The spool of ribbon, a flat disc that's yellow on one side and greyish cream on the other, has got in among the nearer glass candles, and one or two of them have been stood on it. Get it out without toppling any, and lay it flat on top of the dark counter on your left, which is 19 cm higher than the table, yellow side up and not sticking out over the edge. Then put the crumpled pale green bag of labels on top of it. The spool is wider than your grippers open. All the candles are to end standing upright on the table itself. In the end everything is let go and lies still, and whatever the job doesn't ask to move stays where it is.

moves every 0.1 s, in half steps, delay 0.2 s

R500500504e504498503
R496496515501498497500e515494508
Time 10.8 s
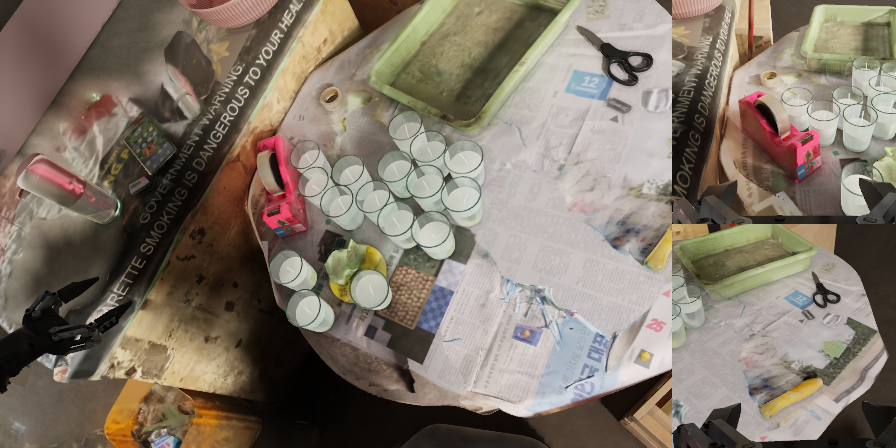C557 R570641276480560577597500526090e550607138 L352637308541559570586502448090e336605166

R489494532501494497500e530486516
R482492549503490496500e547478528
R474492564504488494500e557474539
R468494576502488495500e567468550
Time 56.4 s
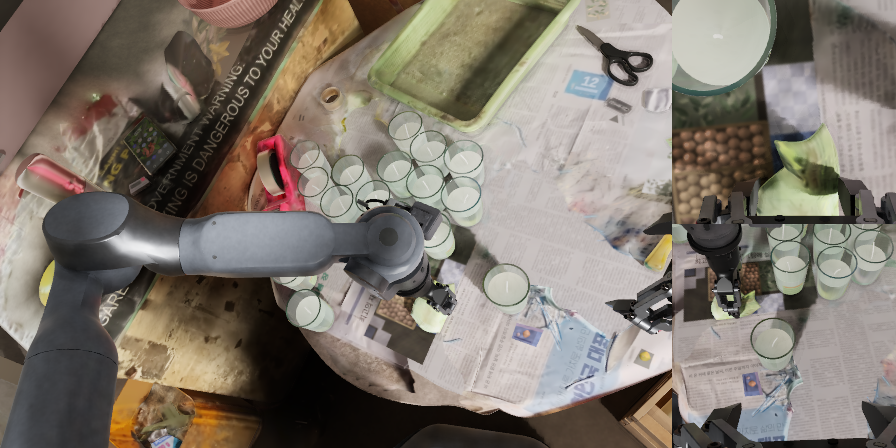C557 R525645294460587529558499582090e579547193 L460713309500600499584500445057e377602307

L501454502505512497490
L490430503507516496490e483418506
L479418502506518495490e474398502
L454424502507520496490
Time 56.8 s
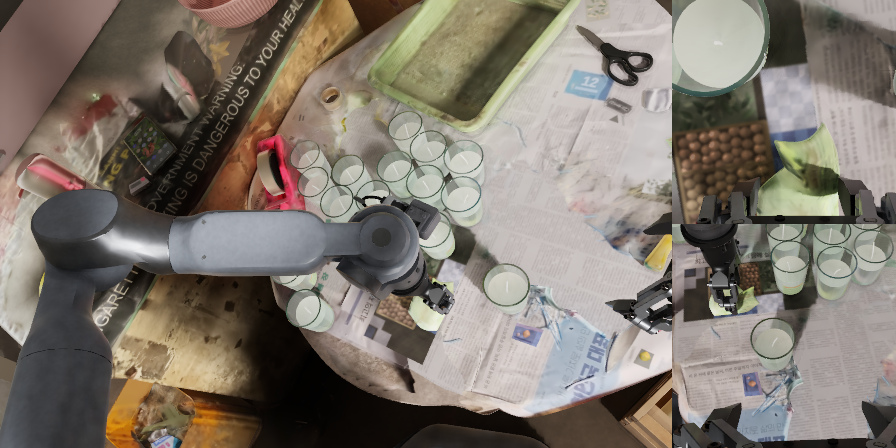C557 R525645294460587529558499582090e579547193 L459703309503600503579499438057e372594306

L440438500506520495490
L428440495505520493490
L420436495504518494490e416396448
L417432494504518494490e443340439
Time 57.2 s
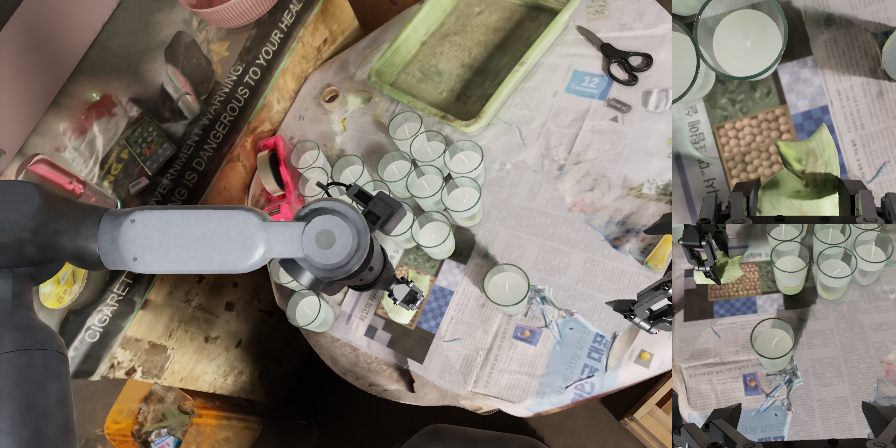C557 R525645294460587529558499582090e579547193 L447690309508599505569498427057e361575300

L408430503507518496490
L402432501507516496490
L404432500506516495490
L406434499506516495490e461390383
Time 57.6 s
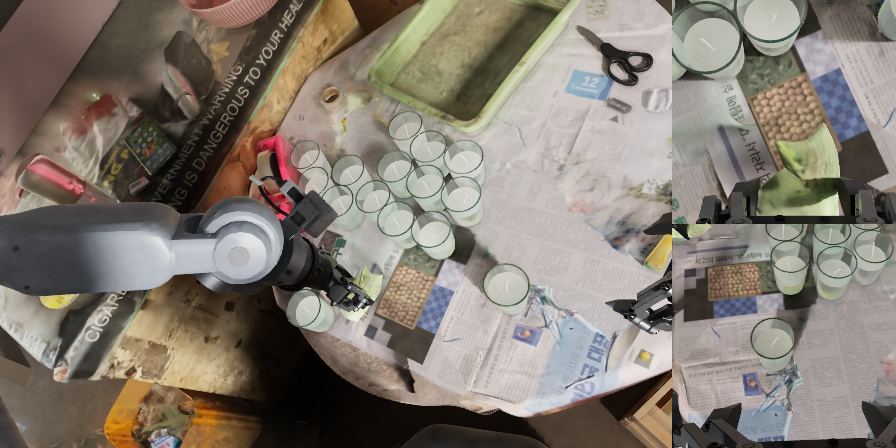C557 R525645294460587529558499582090e579547193 L433678308514599507559497419057e350554286

L408434498505514496490e461412379
L408432498505514496490
L410432502506514495490
L414432502505514493490e459474371
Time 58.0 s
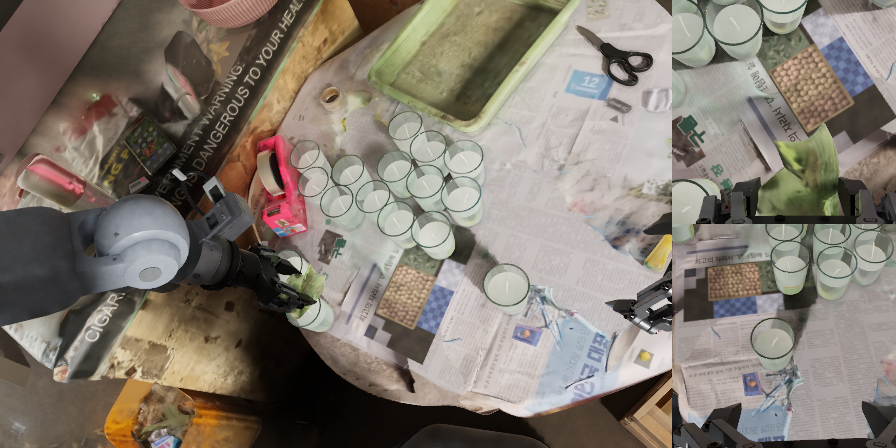C557 R525645294460587529558499582090e579547193 L413662308520598508546498411057e339535259

L414432502505514493490e485462378
L409432505506512495490
L409432505506512495490
L420440506506510495490e529456419
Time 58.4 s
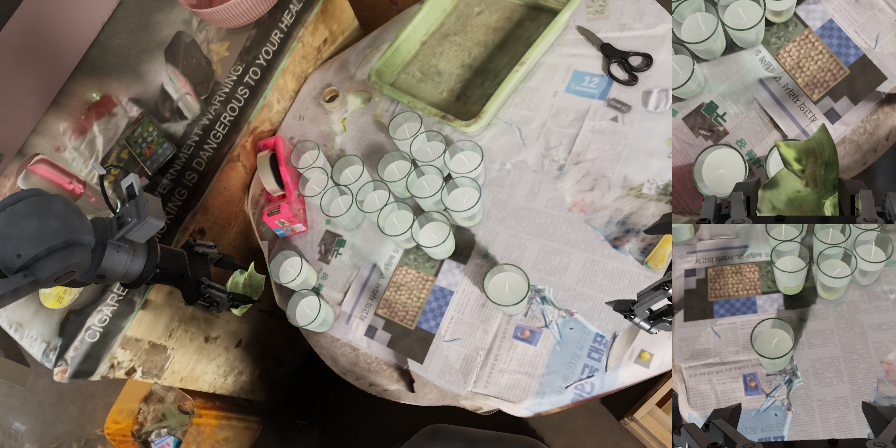C557 R525645294460587529558499582090e579547193 L398650307526596508535498406057e335530239

L428448507506508495490e534458439
L453472503
L482492504
L498500501
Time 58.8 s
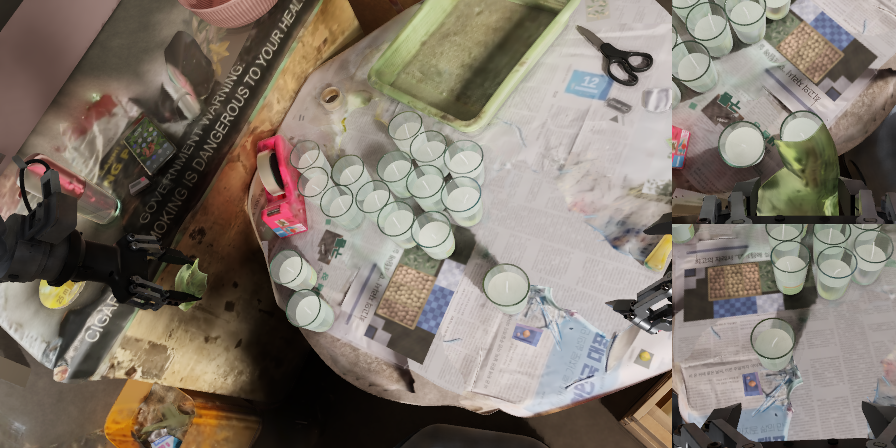C557 R525645294460587529558499582090e579547193 L385641307530595509529500404057e337525226

hold
L493500504498498501490e502498504
L477506516496490500490e503498514
L451512531491480500490e502500528
L425520541487470502490e502502541
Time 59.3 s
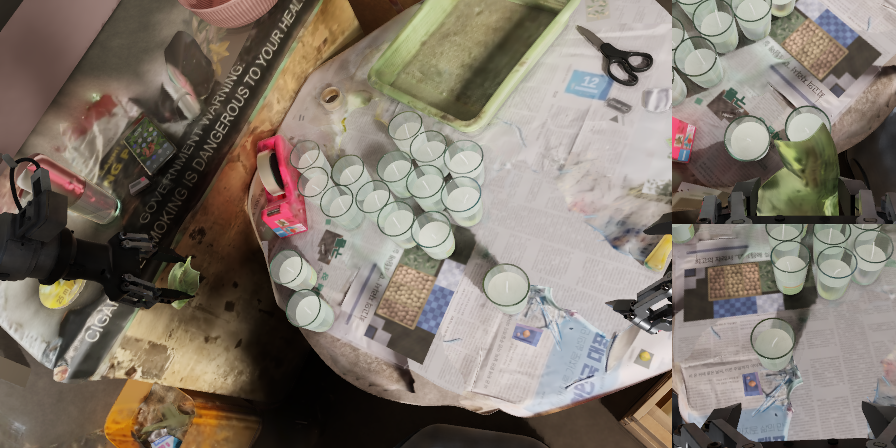C557 R525645294460587529558499582090e579547193 L384641309530595509531499405057e337525227

L402528550485460501490e501504553
L380536555483454502490e502508564
L357542553482450504490e501514571
L339544548482448509490e503520574
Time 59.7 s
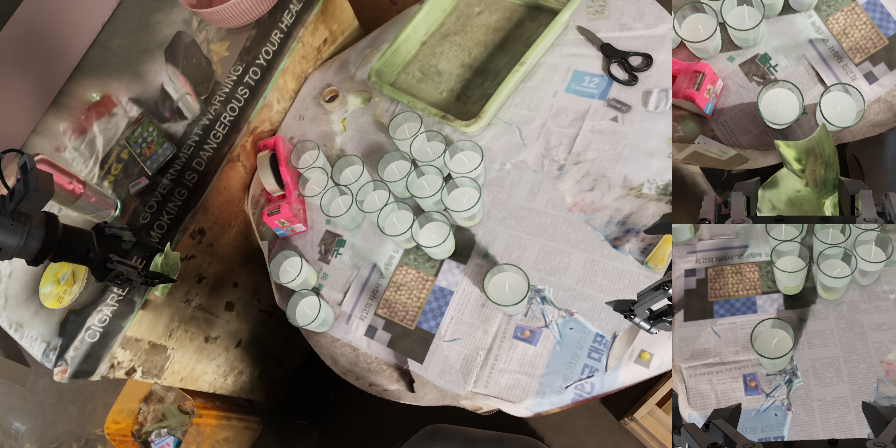C557 R525645294460587529558499582090e579547193 L365646318528596506554490417057e338525236

L326546541483446511490e502524577
L322542532484448512490e501530575
L316536521486450516490e501534571
L320528515488452517490e501536566
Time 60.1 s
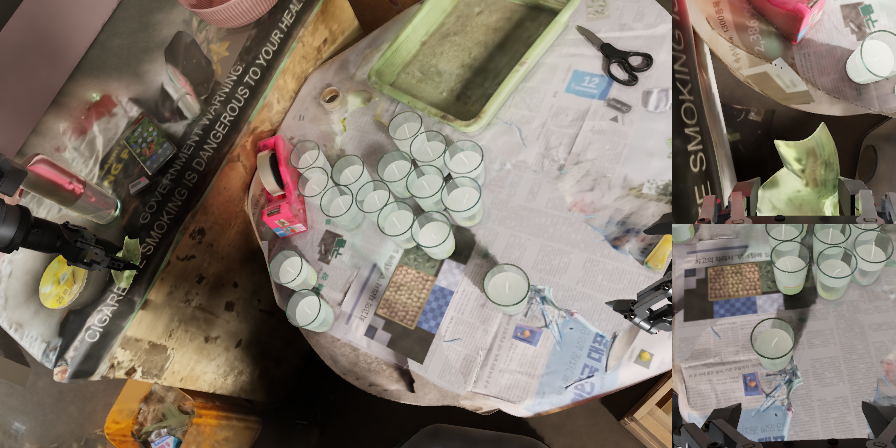C557 R525645294460587529558499582090e579547193 L333654326520598503581485444057e339530251

L332520507491458518490e500538560
L347512502494464519490e501538551
L369504500495470518490e501534542
L392500497496476515490e499530534
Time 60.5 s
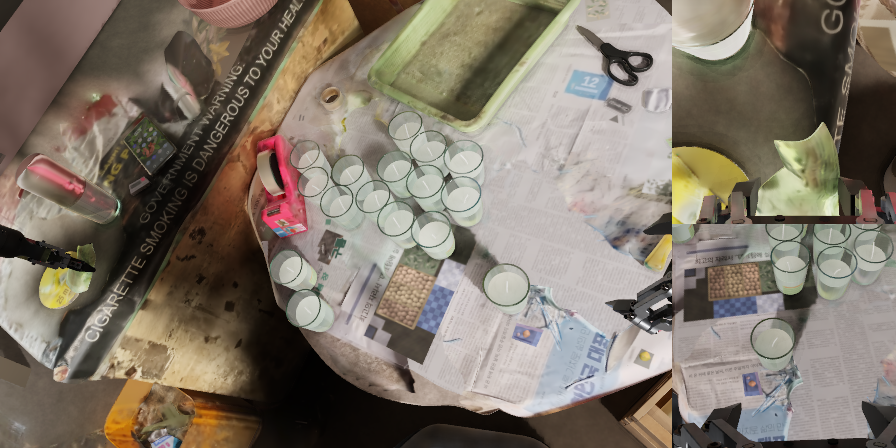C557 R525645294460587529558499582090e579547193 L297658328507600501596494475057e339538263

L421498499498482510490e499524525
L453498499499490507490e500514513
L479498497e500506504
L495500498
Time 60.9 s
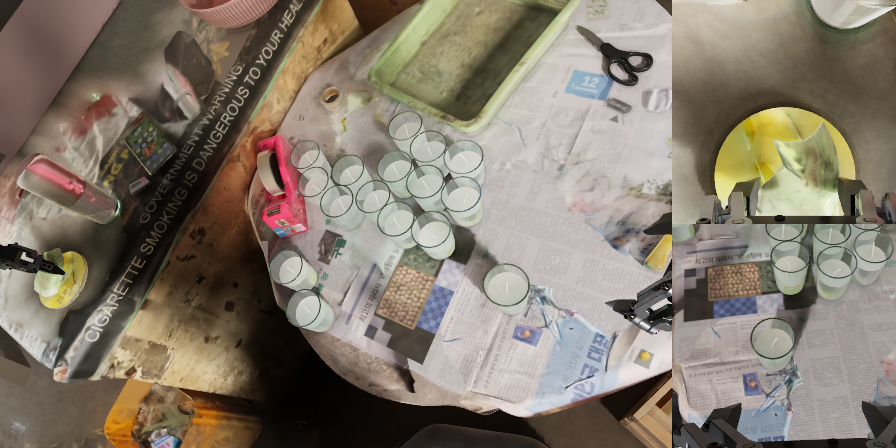C557 R525645294460587529558499582090e579547193 L284658328500600500599500485057e339542268

hold
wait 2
L498510496
L498518496
L503522496e515506526
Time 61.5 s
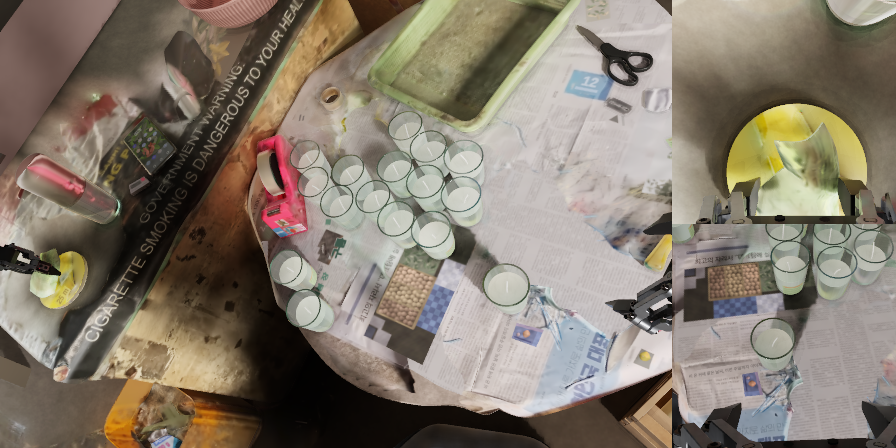C557 R525645294460587529558499582090e579547193 L283658328500600500599500485057e339542269

L504520498e523504533
L496514493
L497514495
L500510500500498500529
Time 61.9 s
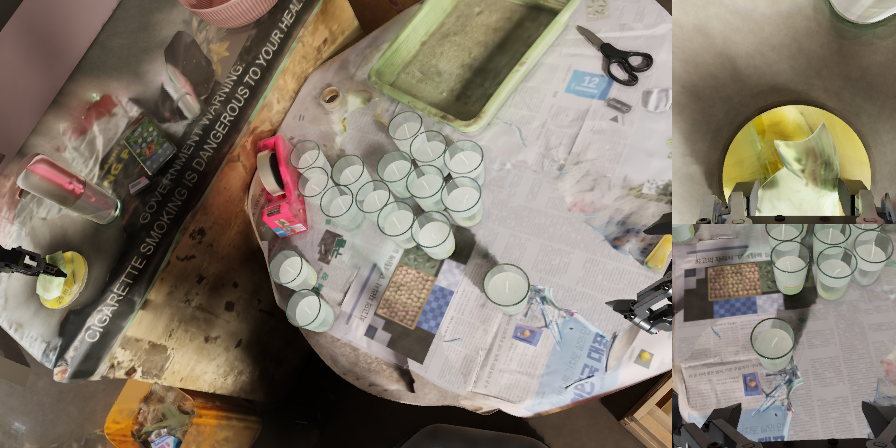C557 R525645294460587529558499582090e579547193 L283662327500600500599500485057e341543272

L503504501500500500529e509502513
L502502499499500498525e511502513
L500500496498500501508
hold
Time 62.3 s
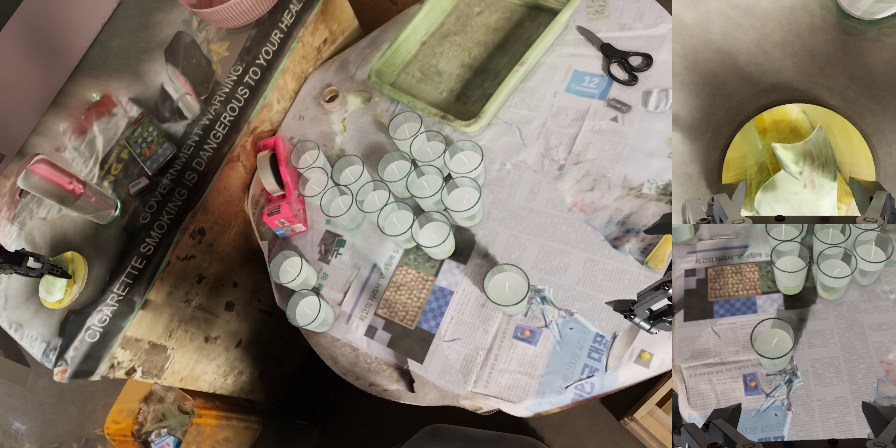C557 R525645294460587529558499582090e579547193 L283663327500600500599500486084e342544274

hold
hold
hold
L501482502
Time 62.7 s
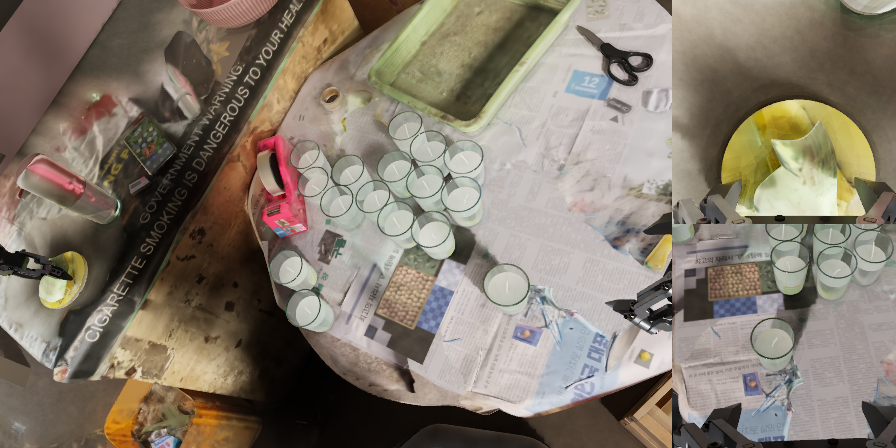C557 R525645294460587529558499582090e579547193 L283663327500600500599500486084e343543274

L500464500
L500440496
L499428489e535462503
L502424481e541456502
L500426469
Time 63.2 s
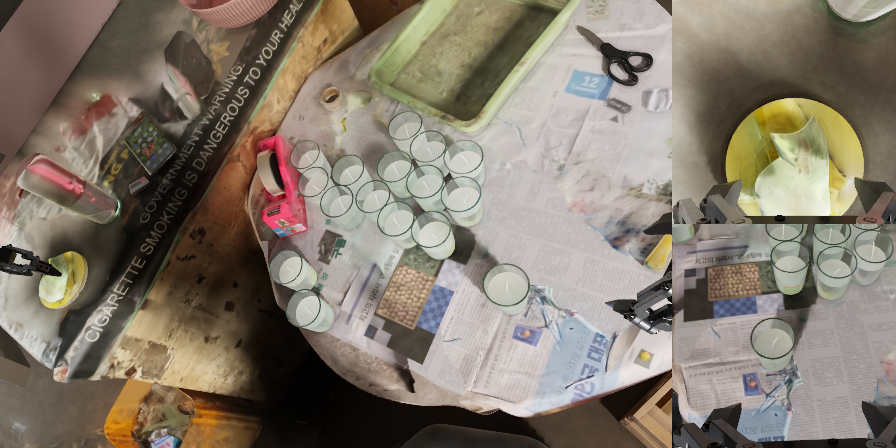C557 R525645294460587529558499582090e579547193 L284653327501600500599499486084e346538273

L503438470
L504446476
L502472486e519486502
L499492494e512498510
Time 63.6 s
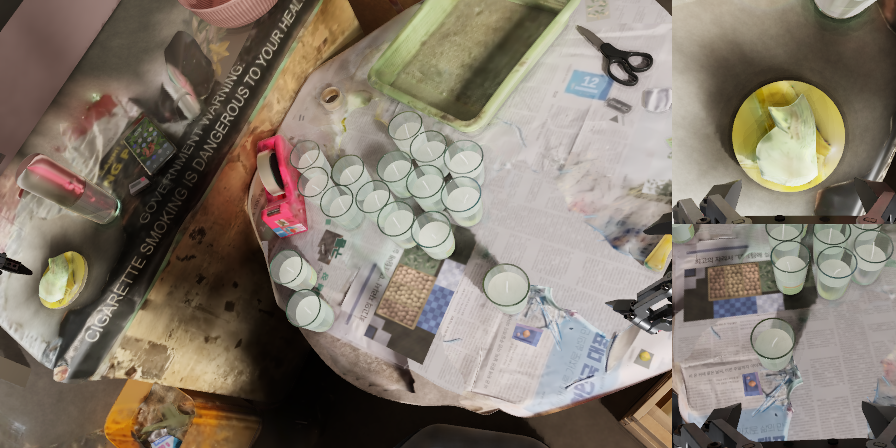C557 R525645294460587529558499582090e579547193 L285639322500600500599500486084e351531271

L499504494
L500504496
hold
hold
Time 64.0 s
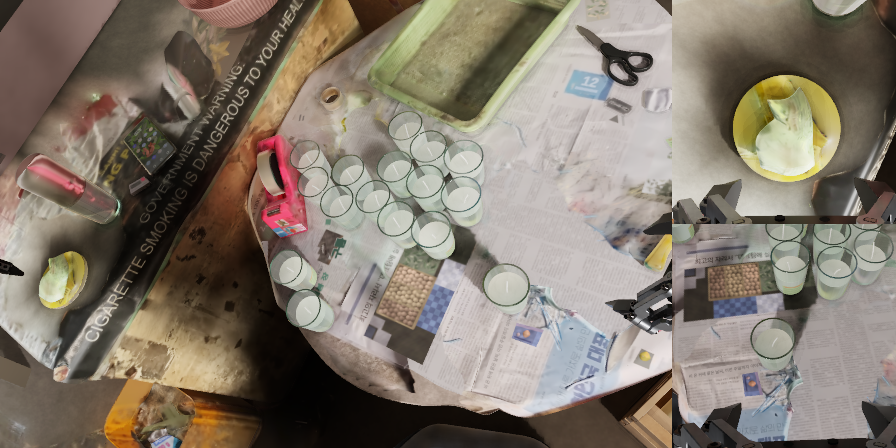C557 R525645294460587529558499582090e579547193 L285638321500600500599500486084e353529271

hold
hold
hold
hold
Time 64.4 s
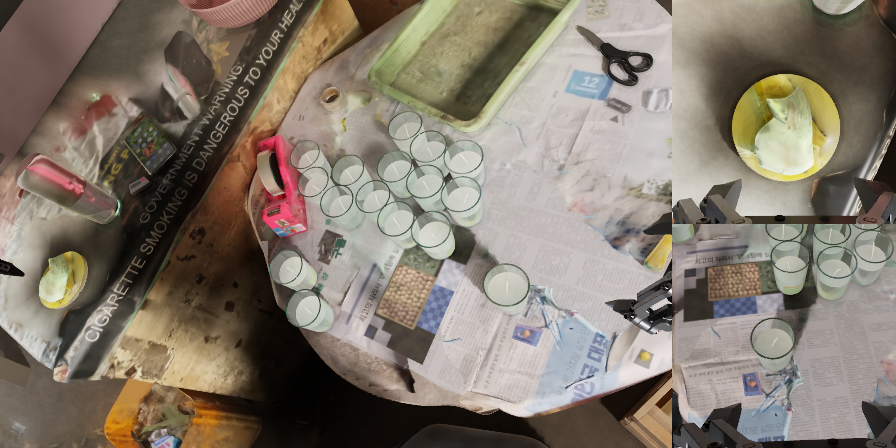C557 R525645294460587529558499582090e579547193 L285638321500600500599500486084e353529271

hold
hold
hold
hold
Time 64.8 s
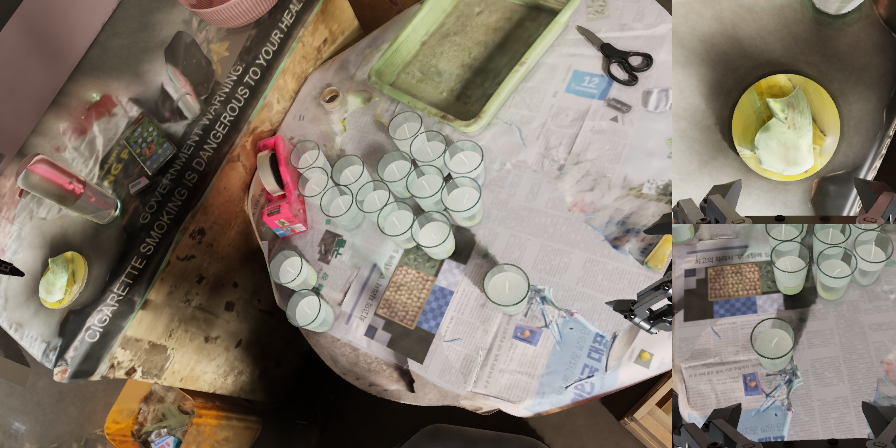C557 R525645294460587529558499582090e579547193 L285638321500600500599500486084e353529271

hold
hold
hold
hold
